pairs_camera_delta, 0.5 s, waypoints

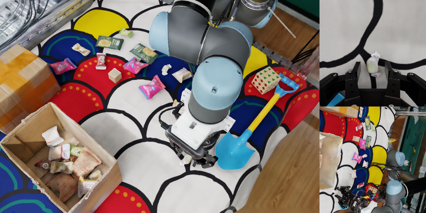R 80 143 761, -4 49 87, -80 -54 26, 47. Camera 744, 4 -49 -87

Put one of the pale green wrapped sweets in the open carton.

position x=+0 y=-2 z=-4 rotation rx=-0.1 ry=+0.1 rz=-0.1 grip=-29
